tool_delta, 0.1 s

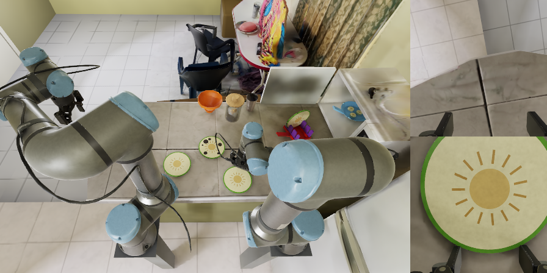R 196 988 507, 0 100 0, -92 0 40, 66. L -540 755 616, 0 100 0, 16 0 99, 79. Camera 997, 1 82 57, 100 -1 0

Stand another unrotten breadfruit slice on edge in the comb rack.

R512499500500500500499 L500500500500500500501
